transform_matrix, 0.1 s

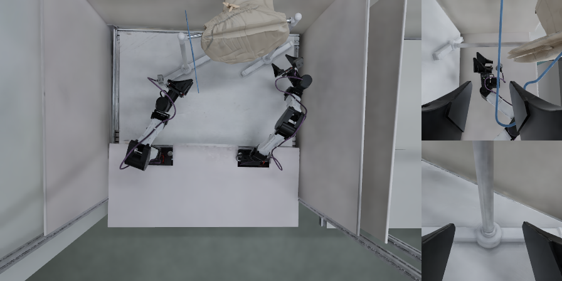R 549 -410 149, 83 56 -1, 56 -83 3, 87. L 388 91 252, 85 -53 -2, 0 -2 100, 49. Camera 117 5 1372, -2 -3 -100, 2 -100 3
right matrix: -0.011 0.563 0.826 0.549 0.027 -0.826 0.563 -0.410 1.000 0.028 -0.006 0.149; gripper: 0.087
left matrix: 0.532 0.004 0.847 0.388 0.847 -0.024 -0.532 0.091 0.018 1.000 -0.017 0.252; gripper: 0.049

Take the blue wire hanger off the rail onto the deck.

right matrix: -0.009 0.563 0.826 0.549 0.025 -0.826 0.563 -0.410 1.000 0.026 -0.007 0.149
left matrix: 0.502 -0.030 0.864 0.402 0.863 -0.049 -0.503 0.080 0.058 0.998 0.001 0.267
